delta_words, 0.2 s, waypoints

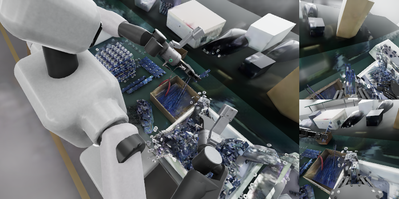R 252 617 294, 29 47 83, 86 25 -44, 13. L 223 563 454, 77 61 -19, 7 -38 -92, 26. Camera 807, 0 86 51, 100 0 0

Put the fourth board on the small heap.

R right 13 down 11 near 20 tipnear 2 cw 2 tipright 2 close 13 L right 0 close 26
